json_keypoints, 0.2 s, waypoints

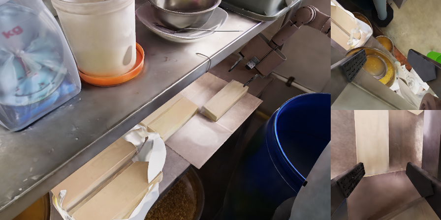R 457 -543 86, 38 31 -87, 92 -1 40, 82. L 302 436 431, -4 -6 -100, -70 71 -1, 82. Camera 126 277 775, 46 -49 -74, -73 -68 0
{"right": {"points": [411.5, -580.4, 189.9, 410.6, -542.5, 65.2, 504.2, -543.7, 105.8]}, "left": {"points": [307.3, 444.0, 550.5, 266.2, 472.4, 430.1, 337.8, 400.0, 431.6]}}

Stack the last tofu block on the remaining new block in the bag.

{"right": {"points": [411.4, -596.1, 184.5, 412.8, -575.7, 55.8, 506.0, -575.3, 97.3]}}
